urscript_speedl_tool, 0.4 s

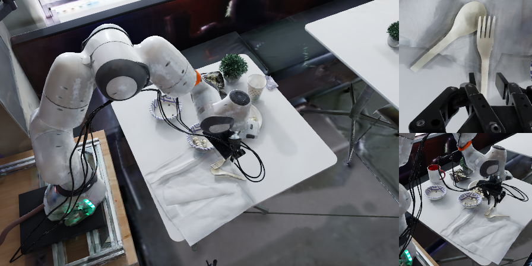R 124 1077 657, -1 100 0, -58 0 81, 36. Camera 1115, 0 82 58, 100 0 0

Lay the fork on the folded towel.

speedl(in_tool([-0.001, 0.000, 0.007, 0.00, 0.00, -0.02]), a=5)
rq_move(149)
